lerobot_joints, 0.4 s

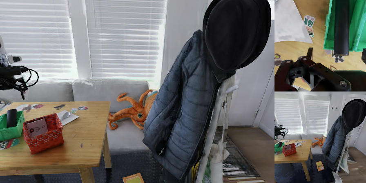R joints 11 21 5 -80 -5 101 -15, 656 155 130, 2 -4 -100, -52 85 -4, 88. Camera 20 -445 482, 92 3 -40, 5 -100 2
{"j1.pos": 10.7, "j2.pos": 20.9, "j3.pos": 4.7, "j4.pos": -79.5, "j5.pos": -4.7, "j6.pos": 101.0, "j7.pos": -14.7, "grip.pos": 99}

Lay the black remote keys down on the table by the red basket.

{"j1.pos": 11.7, "j2.pos": 29.5, "j3.pos": 5.5, "j4.pos": -66.4, "j5.pos": -3.2, "j6.pos": 95.6, "j7.pos": -13.8, "grip.pos": 99}
